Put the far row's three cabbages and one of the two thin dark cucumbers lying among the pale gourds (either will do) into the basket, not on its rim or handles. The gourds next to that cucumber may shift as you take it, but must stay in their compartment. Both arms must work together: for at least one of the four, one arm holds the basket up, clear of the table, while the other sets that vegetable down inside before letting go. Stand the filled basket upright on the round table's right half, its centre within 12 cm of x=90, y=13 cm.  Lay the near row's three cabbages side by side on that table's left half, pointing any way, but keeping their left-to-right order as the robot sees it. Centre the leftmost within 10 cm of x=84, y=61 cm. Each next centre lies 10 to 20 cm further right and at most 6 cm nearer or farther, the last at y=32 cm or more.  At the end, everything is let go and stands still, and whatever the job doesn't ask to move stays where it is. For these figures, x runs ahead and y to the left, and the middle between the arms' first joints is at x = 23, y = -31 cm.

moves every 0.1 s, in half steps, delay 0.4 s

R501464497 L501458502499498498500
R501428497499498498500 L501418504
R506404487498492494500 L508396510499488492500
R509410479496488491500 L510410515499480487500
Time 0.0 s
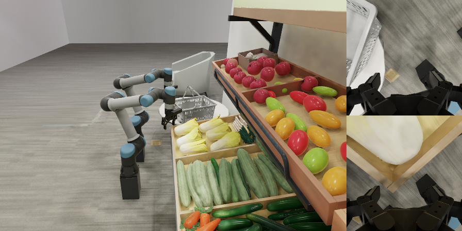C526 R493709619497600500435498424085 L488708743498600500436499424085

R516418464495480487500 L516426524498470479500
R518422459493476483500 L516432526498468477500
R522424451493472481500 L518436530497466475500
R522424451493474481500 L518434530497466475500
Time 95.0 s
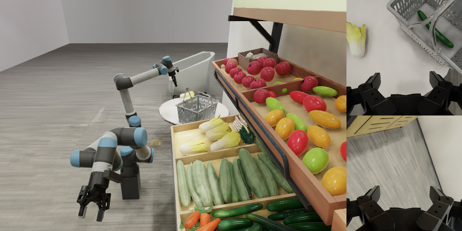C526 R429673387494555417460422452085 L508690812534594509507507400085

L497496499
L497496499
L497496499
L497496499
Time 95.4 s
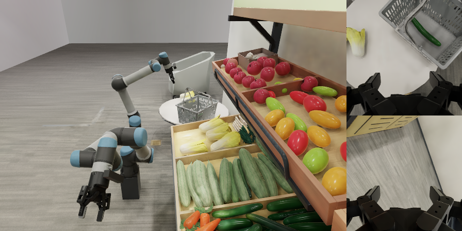C526 R429673387494555417460422452085 L503678798535593513505512401085

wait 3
L507498495
L530496482501502497500
L563492463
L598490436500504494500
L627490408497506493500
L648490374496508491500
L665490339496508491500
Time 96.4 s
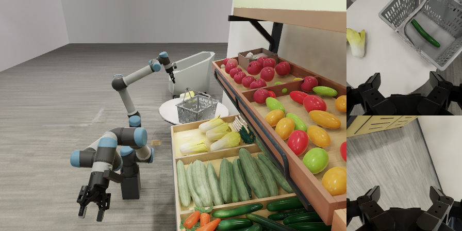C526 R429673387494555417460422452085 L505677796536592513505512401085

L671492298495510487500
L668498259492510486500
L654502217488512485500
L594504307493506492500
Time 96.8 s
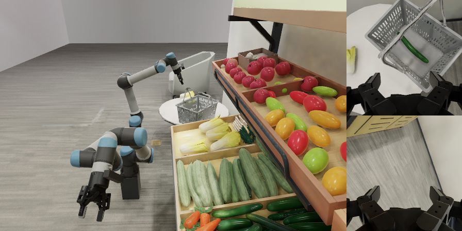C526 R429673387494555417460422452085 L527675778541591510502510401085

L577508283490508491500
L565512237487508490500
L555512262488508492500
L530516250488508492500
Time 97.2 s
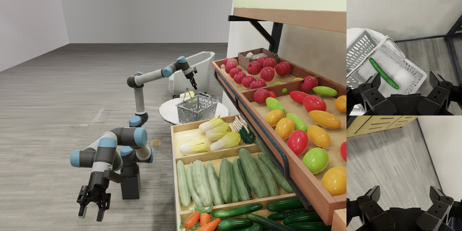C526 R429673387494555417460422452085 L556674735549587503496505400085

L503522216484510493500
L501520242486510492500
L471524243485510495500
L441528222483510494500
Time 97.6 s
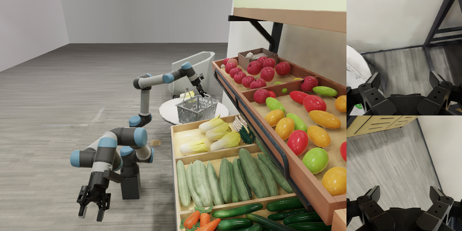C526 R429673387494555417460422452085 L566675695553584495492499400085

L443526249485508495500
L422530266486508497500
L396532261484508498500
L404528286485508499500
